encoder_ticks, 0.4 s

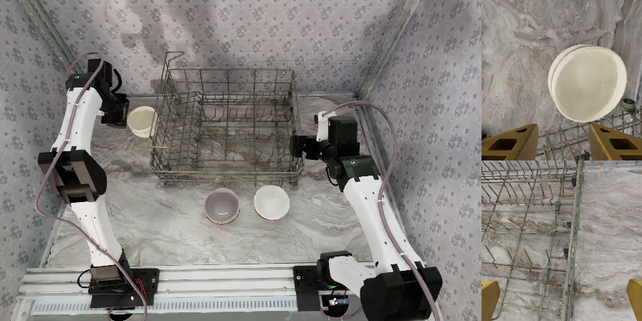R joints 5 65 59 -34 -5 6, 340 -257 235, 75 16 -64, 10 -99 -13, 93. L joints 3 124 126 -72 0 -82, 488 341 178, 33 4 -94, 94 -6 33, 35. Camera -119 -48 902, 51 0 -86, -2 -100 -1
2109,2788,2724,1660,1988,2112,93,2082,3455,3477,1231,2047,1112,35

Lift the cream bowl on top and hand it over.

2109,2788,2724,1660,1988,2112,93,2075,3509,3534,1172,2077,1053,34
